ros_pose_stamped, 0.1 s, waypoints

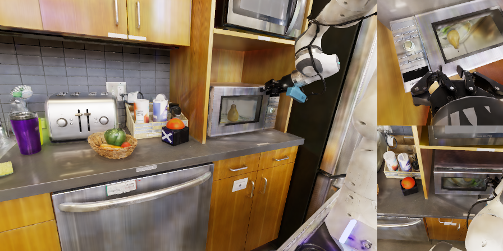R 546 -379 253, 90 0 -44, 16 93 32, 50. Camera -33 616 349, 75 -60 -28, -61 -79 5
pose: {position: {x: 0.5455, y: -0.3794, z: 0.2533}, orientation: {x: 0.154, y: 0.834, z: 0.094, w: 0.521}}
gripper: {position: 0.0500}

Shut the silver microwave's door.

pose: {position: {x: 0.5276, y: -0.3920, z: 0.2376}, orientation: {x: 0.149, y: 0.835, z: 0.089, w: 0.523}}
gripper: {position: 0.0504}
